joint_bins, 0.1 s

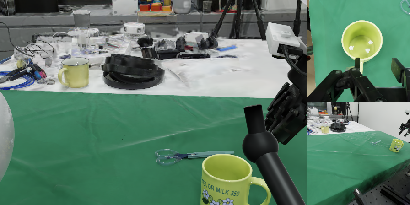R joints -36 23 -18 -113 28 110 30, 369 -357 142, 6 49 -87, 99 -16 -3, 54. Camera -217 -205 464, 92 5 -40, 6 -100 0

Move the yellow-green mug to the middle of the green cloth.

122 133 127 134 130 120 125 158
